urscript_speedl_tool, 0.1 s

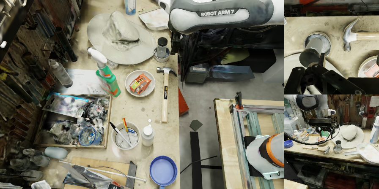R 129 620 549, -2 100 1, -9 1 -100, 88. Camera 790, -1 89 45, 100 1 0

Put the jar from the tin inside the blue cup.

speedl(in_tool([-0.033, -0.110, 0.020, -0.01, 0.01, -0.03]), a=5)
rq_move(0)
